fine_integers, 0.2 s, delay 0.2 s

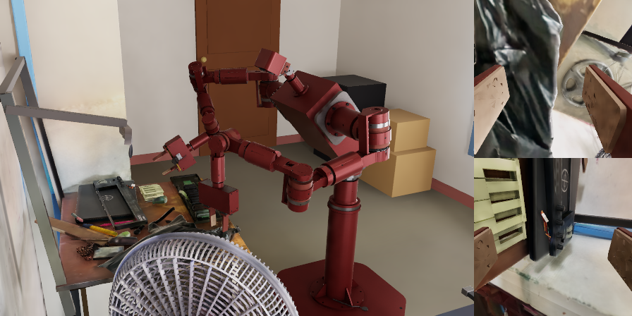R 728 -353 117, 88 -4 -46, 46 -2 89, 74. L 687 251 116, -1 0 -100, -41 91 1, 48. Base. Head 0 63. Camera 1195 1594 876, -37 -86 -34, -92 39 0
72763,-35315,11741,15870,15111,9172,7376,68708,25113,11582,6647,-30639,-98,4780,0,0,0,-2,10989

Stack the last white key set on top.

72518,-35231,13685,15868,15168,9163,7397,68713,25105,11584,6637,-30643,-100,4815,-1,0,1,8,10996
